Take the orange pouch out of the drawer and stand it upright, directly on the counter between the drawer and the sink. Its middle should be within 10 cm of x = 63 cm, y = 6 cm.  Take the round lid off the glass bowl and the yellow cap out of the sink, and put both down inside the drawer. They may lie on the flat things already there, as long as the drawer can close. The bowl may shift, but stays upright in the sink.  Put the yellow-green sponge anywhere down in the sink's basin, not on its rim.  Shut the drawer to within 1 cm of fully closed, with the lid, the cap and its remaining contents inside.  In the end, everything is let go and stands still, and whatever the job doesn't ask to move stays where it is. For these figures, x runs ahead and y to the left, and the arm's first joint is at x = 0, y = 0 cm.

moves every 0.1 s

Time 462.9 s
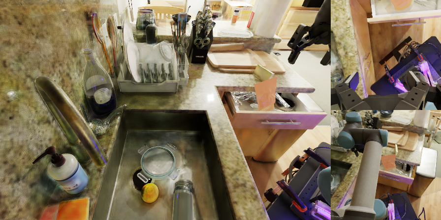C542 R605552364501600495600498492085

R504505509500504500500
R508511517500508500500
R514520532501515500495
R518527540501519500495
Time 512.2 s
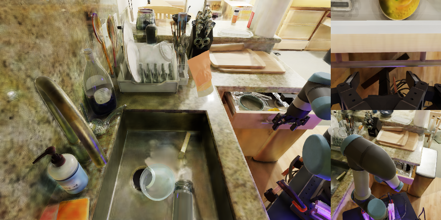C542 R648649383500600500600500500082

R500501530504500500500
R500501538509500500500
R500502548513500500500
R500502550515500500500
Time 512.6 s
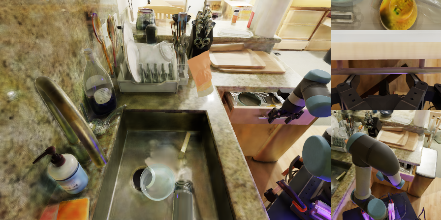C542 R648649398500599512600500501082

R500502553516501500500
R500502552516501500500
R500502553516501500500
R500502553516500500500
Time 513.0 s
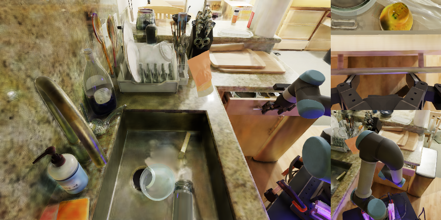C542 R648650417500595531600500500082

R500501551516500500500
R500501548516500500500
R500501535510500500500
R500501525505500501500
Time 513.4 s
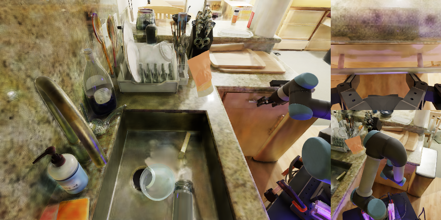C542 R648650432500589547600500501082

R500500517
R500501516
R500500510
R500500505
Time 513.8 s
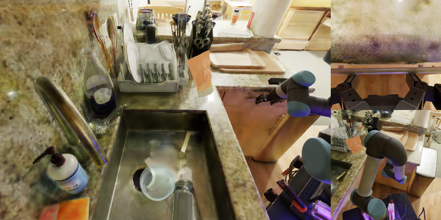C542 R648650437499588547600501501082

hold
hold
R500498490498501500500
R499495479496501500500
R500481464492500500500
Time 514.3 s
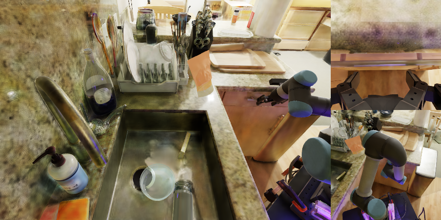C542 R648649432499590544600501500082

R500470457489500500500
R501455460487500499500
R501449467487500499500
R501453477490500500500
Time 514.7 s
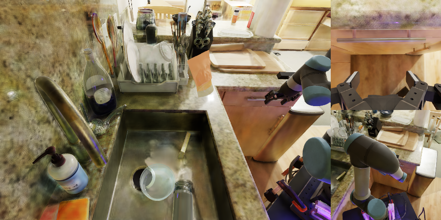C542 R648634418500596529600501500082

R501464483492499500500
R501482492496499500500
R501492497
hold
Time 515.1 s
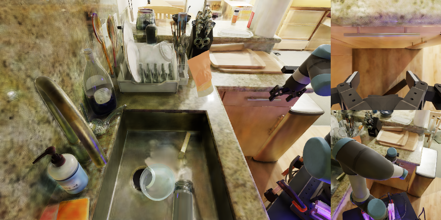C542 R648627415499597524600501500082

hold
hold
hold
hold
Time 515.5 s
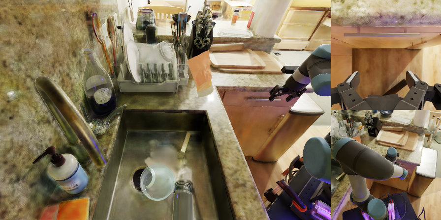C542 R648627415499597524600501501082

hold
hold
hold
hold
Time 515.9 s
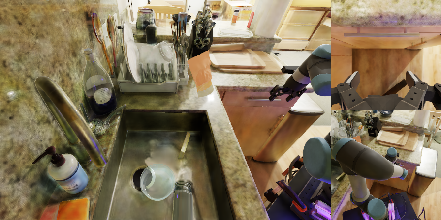C542 R648627415499597524600501501082

hold
hold
hold
hold
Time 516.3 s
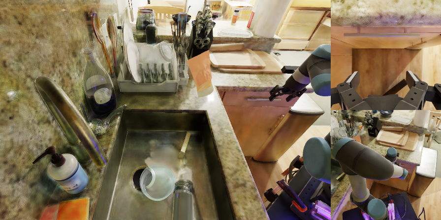C542 R648627415499597524600501501082

done
